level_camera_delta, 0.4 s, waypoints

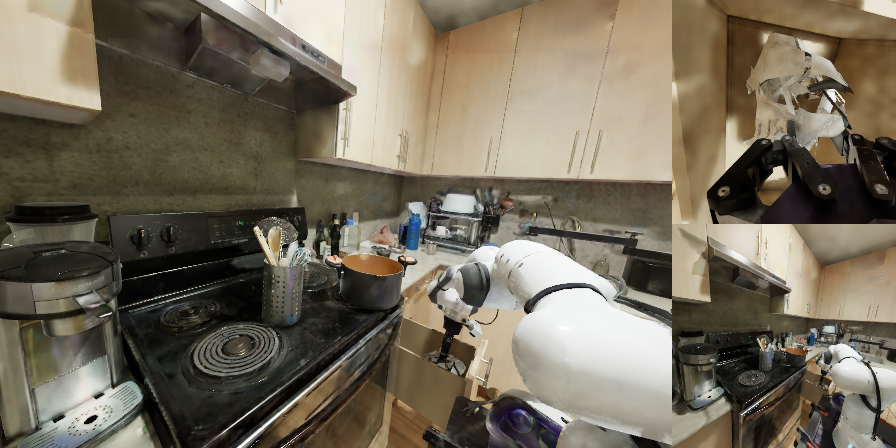R 500 689 905, -20 98 -9, -49 -18 -86, 43. Camera 967, 1 17 99, 100 -6 0

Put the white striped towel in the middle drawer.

R494545504504500487461
